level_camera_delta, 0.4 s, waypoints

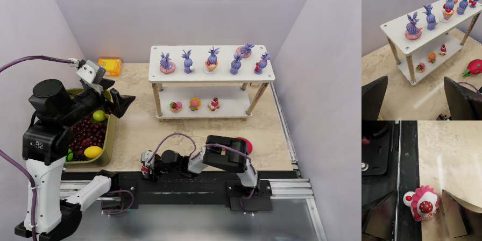R -163 929 251, -94 35 2, 2 1 100, 70. L -177 484 375, 61 15 78, 79 0 -61, 86. Camera 954, 1 87 49, 100 -1 0

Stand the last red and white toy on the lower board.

R500497500500499500441 L500500500500500500501
